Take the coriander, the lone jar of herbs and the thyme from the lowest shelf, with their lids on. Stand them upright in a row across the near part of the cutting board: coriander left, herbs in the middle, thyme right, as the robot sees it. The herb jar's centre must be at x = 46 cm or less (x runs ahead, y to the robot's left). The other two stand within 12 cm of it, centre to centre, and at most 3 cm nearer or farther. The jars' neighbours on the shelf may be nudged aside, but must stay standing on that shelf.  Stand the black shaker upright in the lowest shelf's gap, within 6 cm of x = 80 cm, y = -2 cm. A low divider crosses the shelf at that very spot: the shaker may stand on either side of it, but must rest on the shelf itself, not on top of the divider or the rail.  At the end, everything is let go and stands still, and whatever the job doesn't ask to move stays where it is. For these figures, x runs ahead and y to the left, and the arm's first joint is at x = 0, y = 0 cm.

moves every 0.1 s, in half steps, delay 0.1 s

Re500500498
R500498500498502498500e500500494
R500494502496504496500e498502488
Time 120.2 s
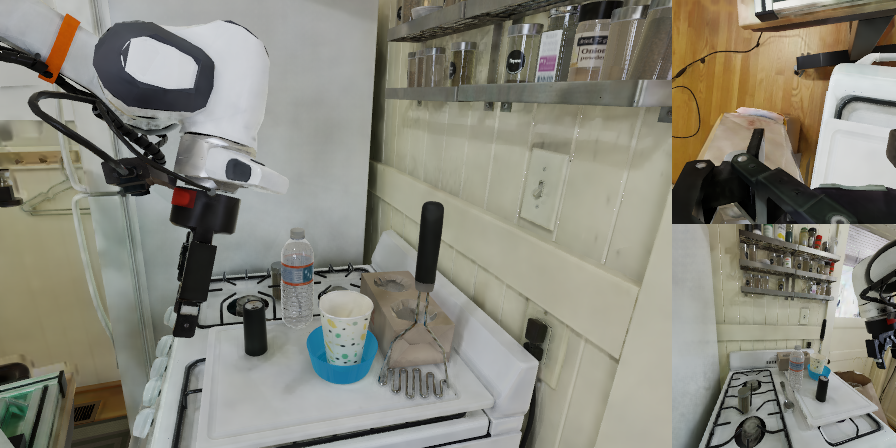C519 R458565347483593467463525590086e361462333

R498490502494506494500e497502480
R498486500490508490500e497504470
R498480500488510486500e497506460
R498476500486512484500e497508452
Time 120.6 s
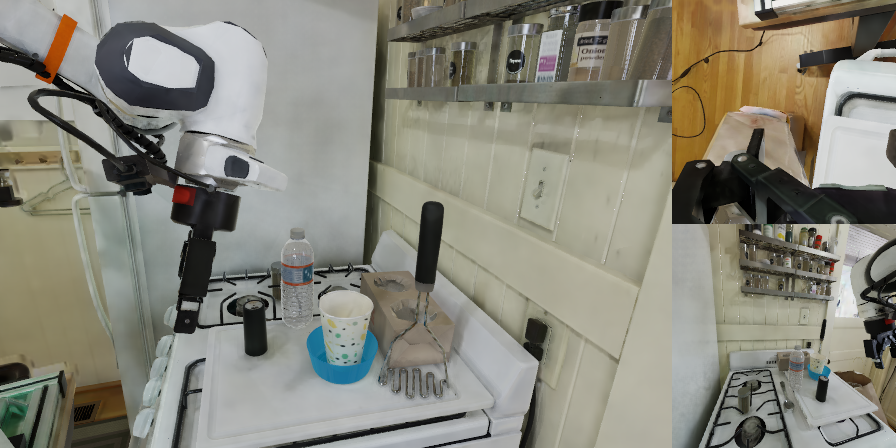C519 R458564348485593466466528590086e361462331

R498474500486514482500e499508444
R498474500485516478500e502510438
R500474502483518476500e508512432
R502474504485518472500e516514426
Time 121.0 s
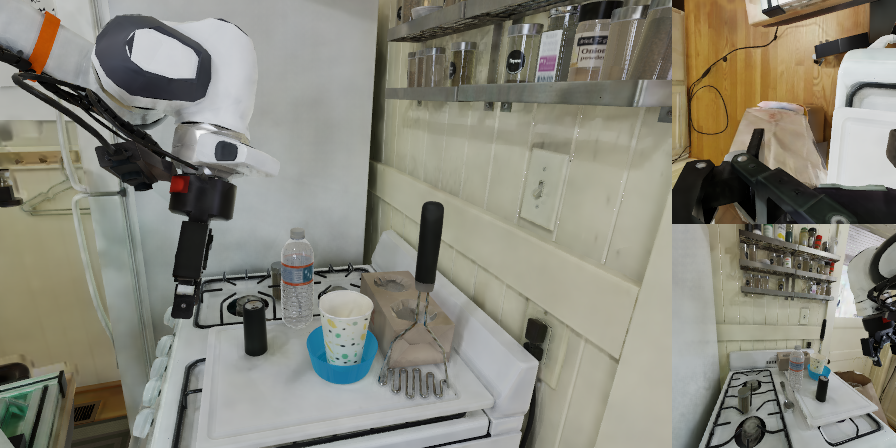C519 R458561349491591460475537589086e362463325

R504478508485518470500e524516421
R506480510487520468500e534518419
R508484512489520466500e544520417
R510488516491520464500e554522417
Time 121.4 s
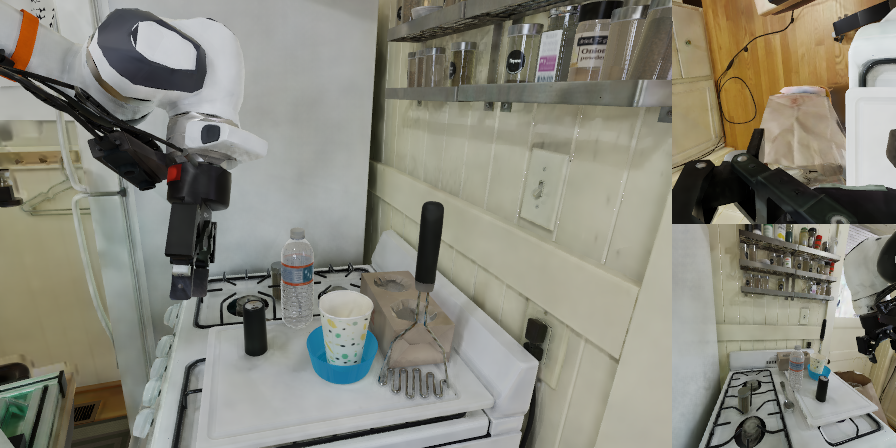C519 R459558351500589453489546588086e366465315

R515492520493520462500e564526418
R517496526495520460500e576528424
R519502532497520460500e588530430
R521508537501520458500e598532437
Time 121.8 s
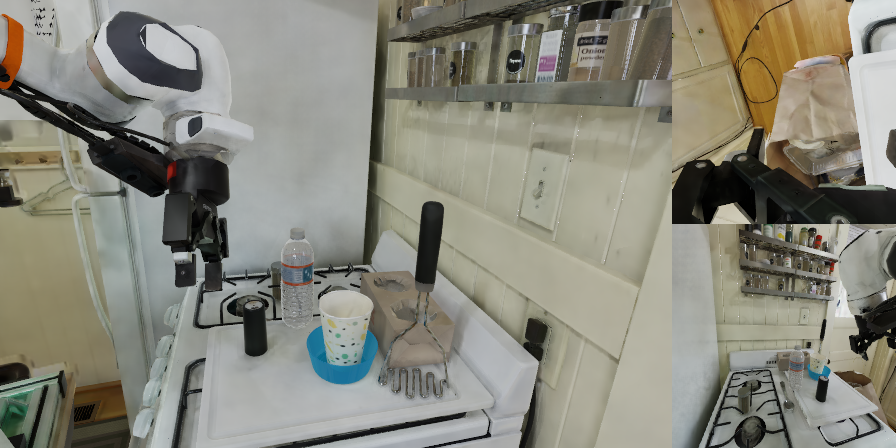C519 R462557355513585449507550586086e376467305

R521512543503518458500e607534445
R521518549505518458500e613538455
R519522555507516460500e619540467
R518528560511516460500e623542479
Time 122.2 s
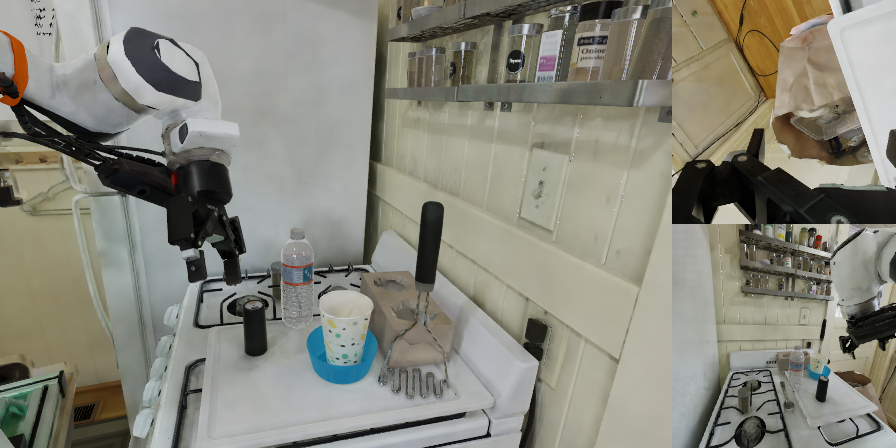C519 R465559363526581448525546585086e391471299

R516532566513514462500e624542491
R514536570513512462500e622544503
R510538572515510464500e620544513
R504540574515510466500e617544523
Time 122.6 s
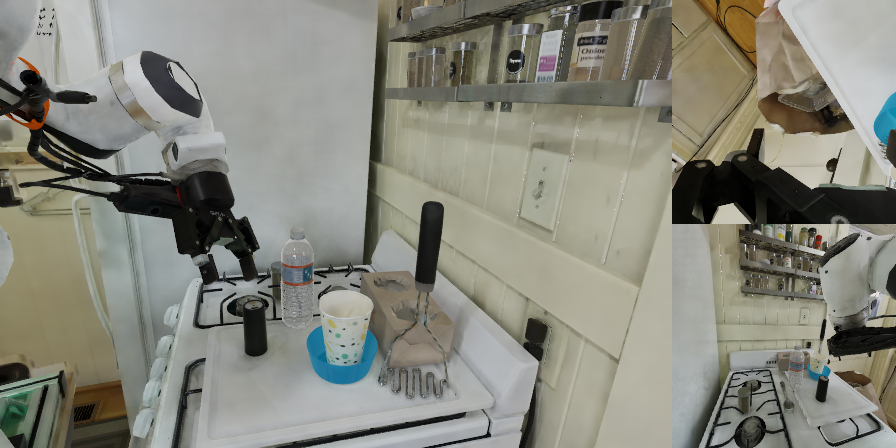C519 R468564373540577450539535585086e408476299

R500542574517508468500e611544531
R496542572517506470500e603544537
R494542570517506472500e595544541
R490540566517504476500e585542544
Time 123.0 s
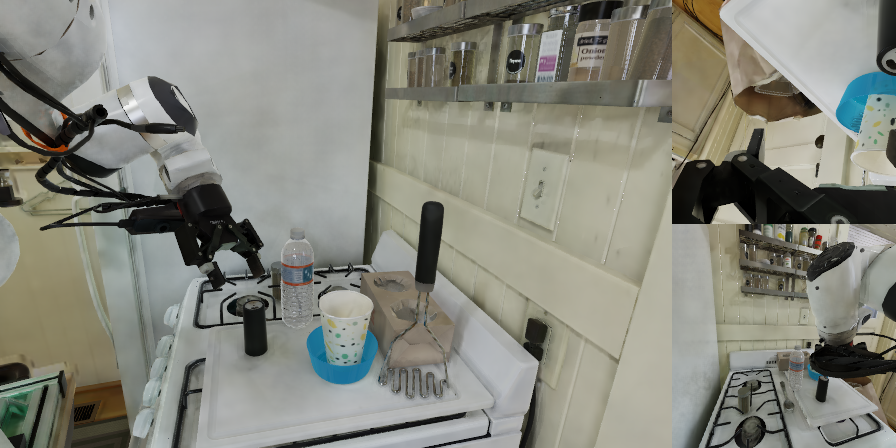C519 R468570385551573455547520586086e423481304

R490538560517504478500e575540544
R489536554516504482500e565536542
R489532546514502484500e555534539
R491526538512502488500e547530533
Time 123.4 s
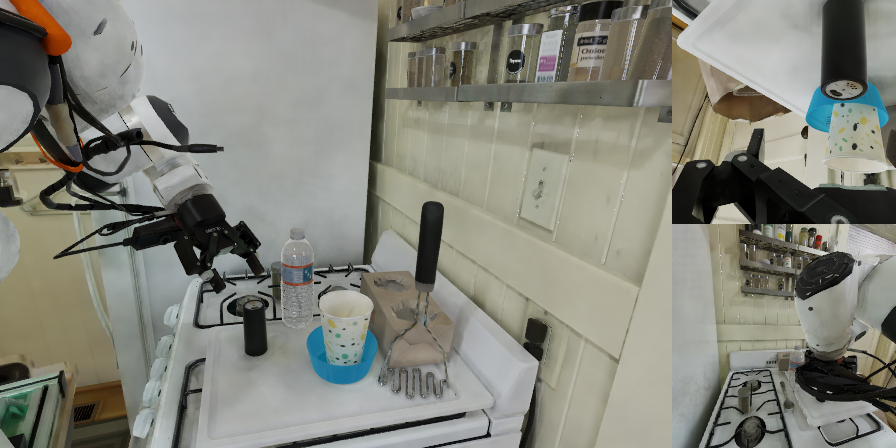C519 R466575395559570460550507586086e433485311

R493520528510502490500e537524525
R496516516506502494500e526520515
R500510508e518516508
R502508502
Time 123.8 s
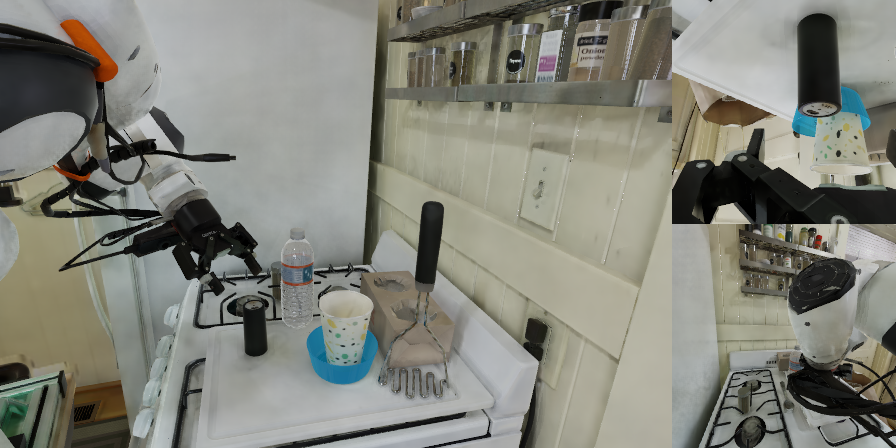C519 R464577399563569463550501587086e437487315

R504504500
R504504500
R504504500
R504504500
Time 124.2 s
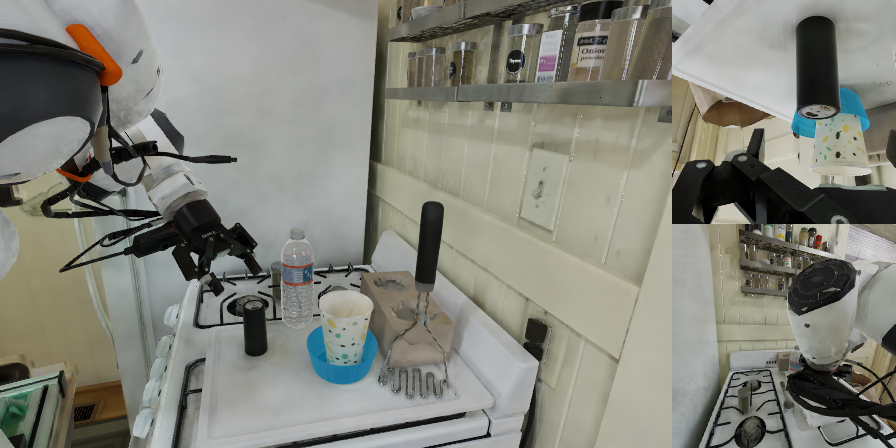C519 R464578400563569463550501586086e438488315

R504504500
hold
hold
hold
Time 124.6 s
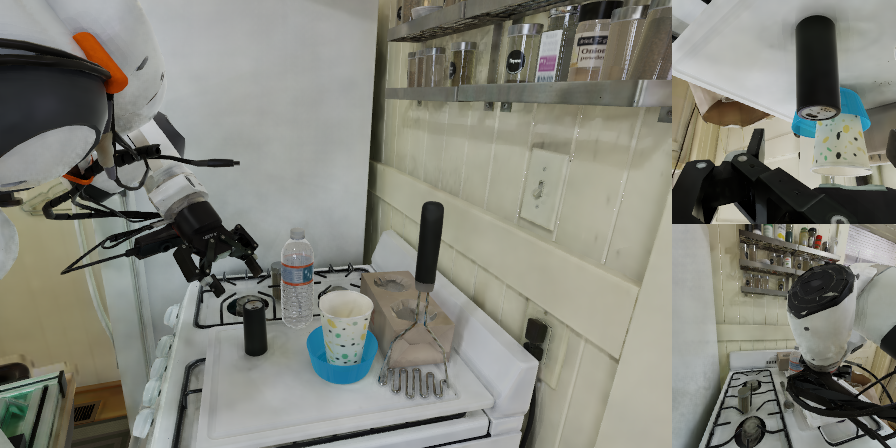C519 R465578399563568463551500586086e439488315

hold
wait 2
R500506500498500496500
R500512500496500492500
R498534502489500480500
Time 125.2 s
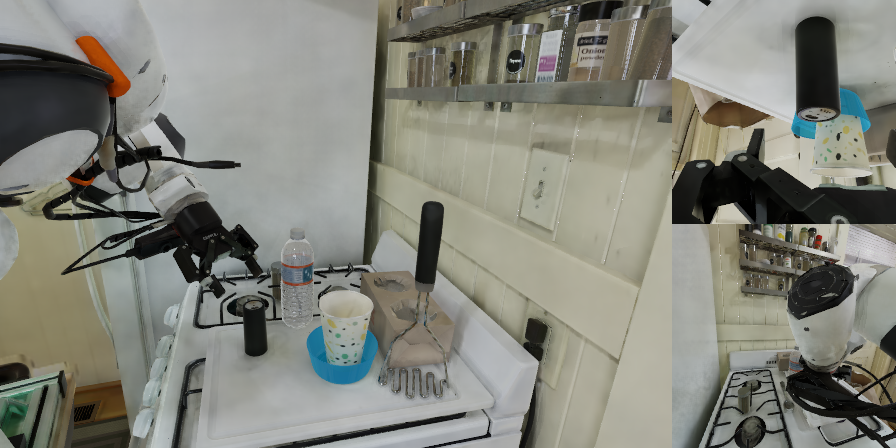C519 R464579400563568463551500586086e439489317

R498550502483500470500
R508562496481500466500
R520562489481498466500
R538552481485498474500
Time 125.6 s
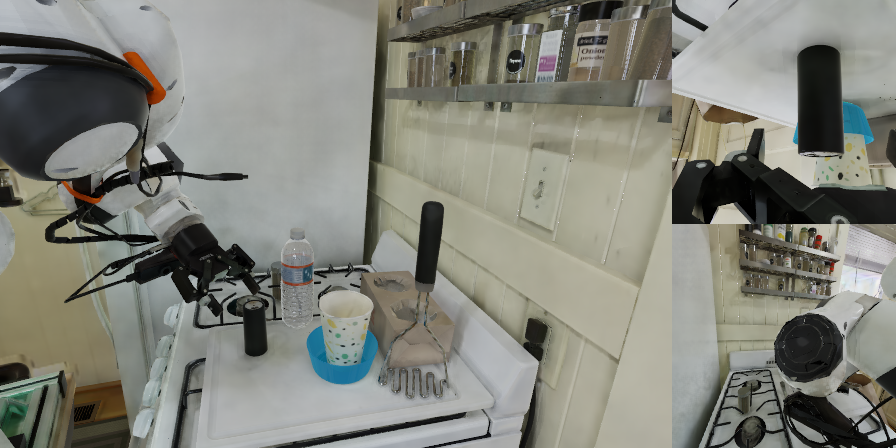C519 R463589400569560459551501586086e442488327

R551546475492500484500
R549534477496502492500
R542530481
R526518491
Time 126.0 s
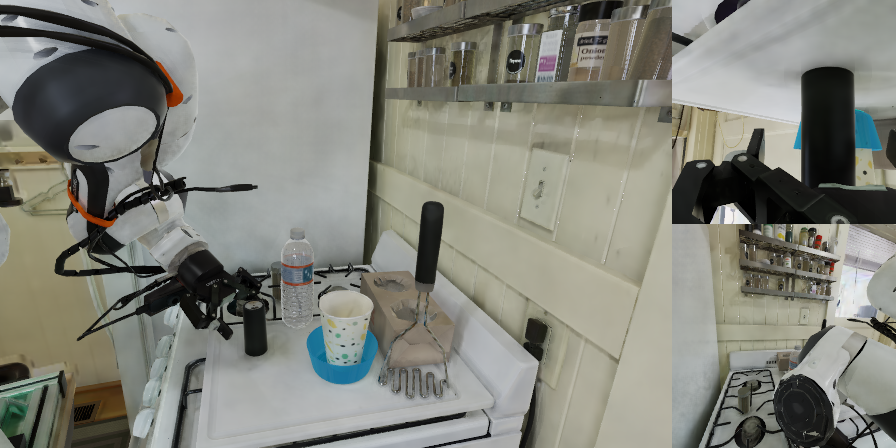C519 R469596396574551456551501586086e442487336

R514508500
R506502504
R502500506
R504500502
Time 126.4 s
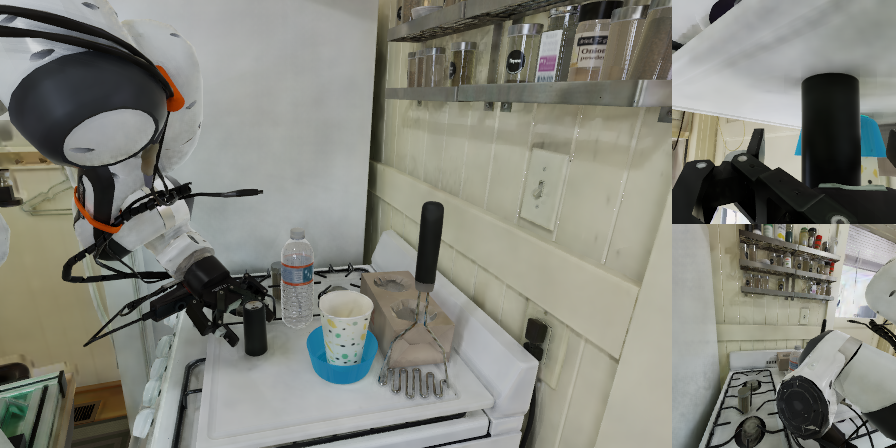C519 R471598395573552456551501586086e443488336

hold
R502498498
hold
hold
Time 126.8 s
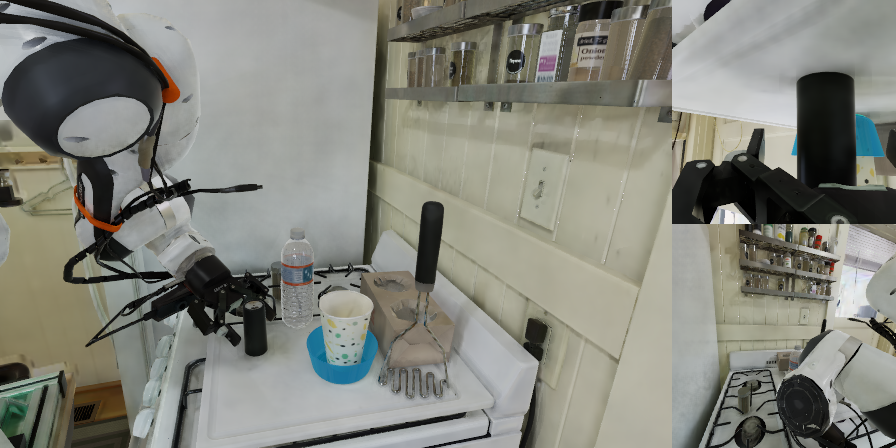C519 R472598396574552456551500586086e441486336

R496502496
R496502496
R496502496
R496502498
R496502498500500500460
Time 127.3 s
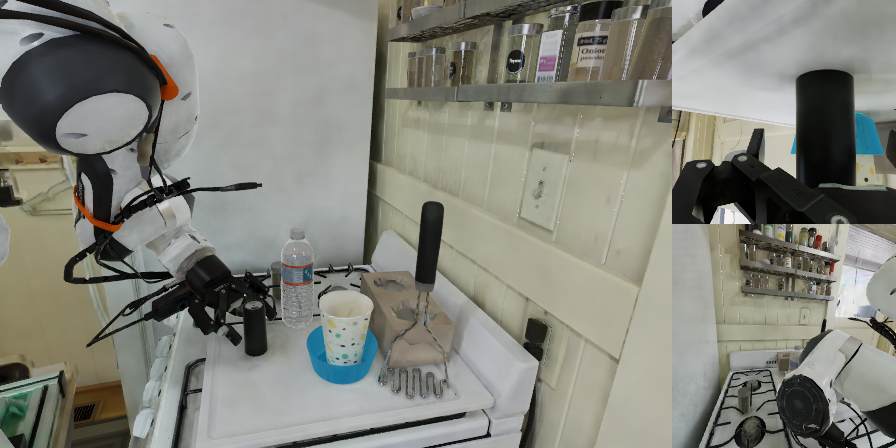C519 R472598396574551456551500586086e441486337

R496502498500500500460
R496502498500500500460
R496502498500500500460
R498500498500500500460
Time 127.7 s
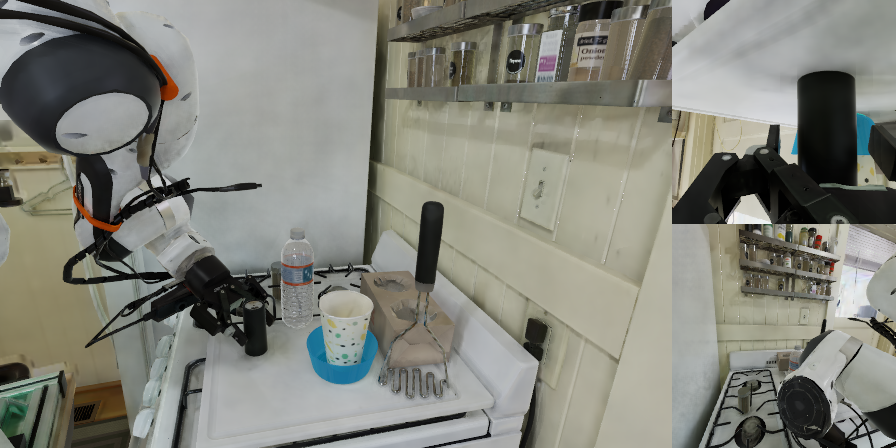C519 R471598396574551457550500586061e441486337

R498500498500500500460
R500500500500500500460
R500500500500502500461
R500500500500502500462
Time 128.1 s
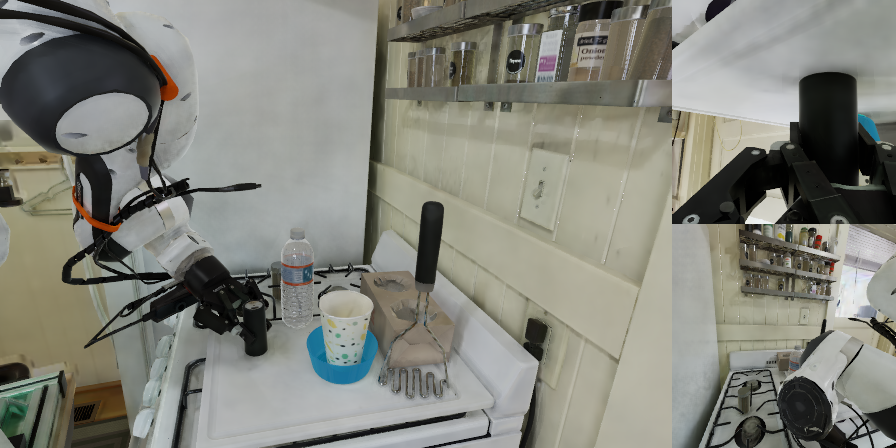C519 R471598396574551457550500586038e441486337

R500500500500502500462
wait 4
R500488500
R500474500
R500438500
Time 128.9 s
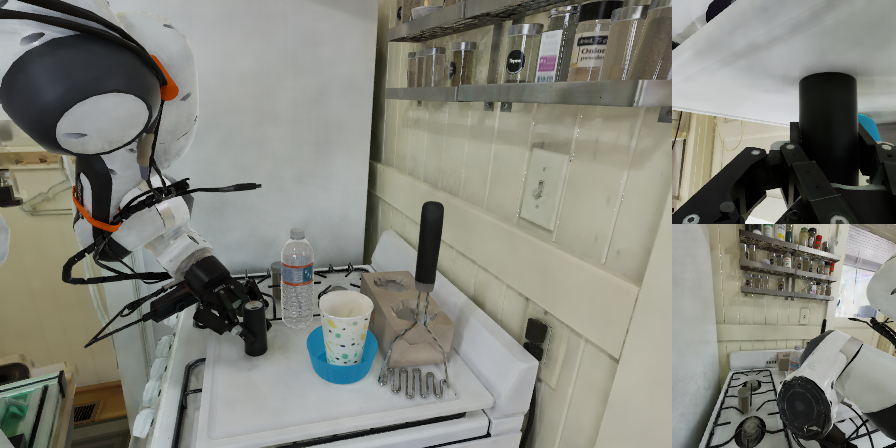C519 R471598396574551456551500586038e441486336

R502402500
R508358498498502500490
R512332494498502500490
R516318492496504500490
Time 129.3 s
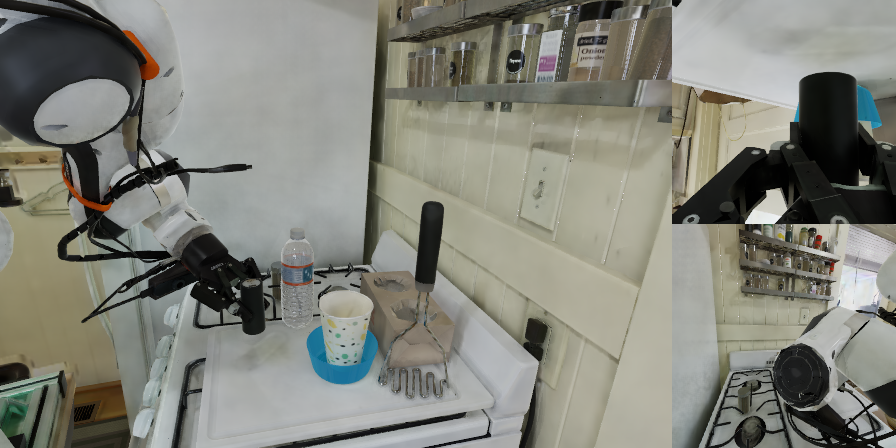C519 R470585397573552455553499585038e437483330

R518314494496504500490
R528314497496498502490
R536318499496492502490
R554322499498482504490
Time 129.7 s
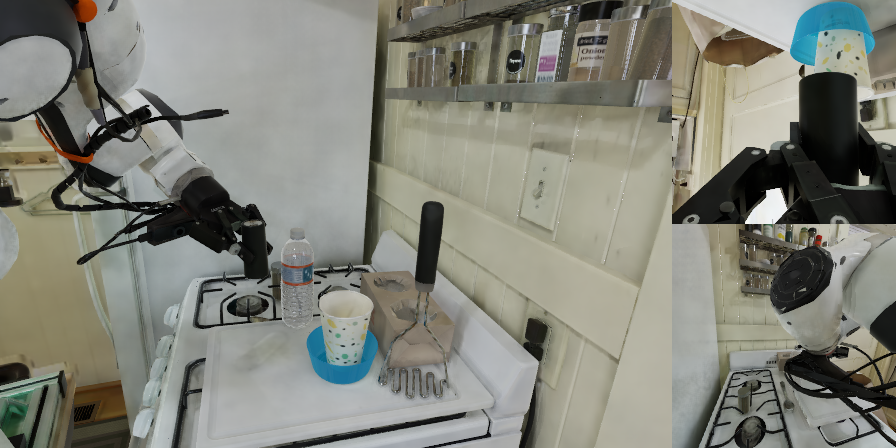C519 R473558398573551454554498584038e430479320

R568328496498476504490
R588330498498464502490
R602332497498456500490
R614338501500448500490
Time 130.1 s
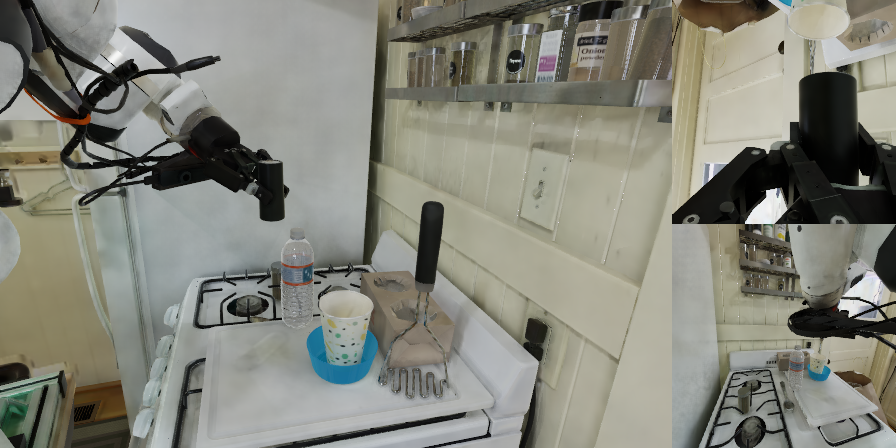C519 R481533399577552463544500590038e428483308

R618342503500442500490
R624344505500438498490
R624344505500436496490
R624342507500434494490
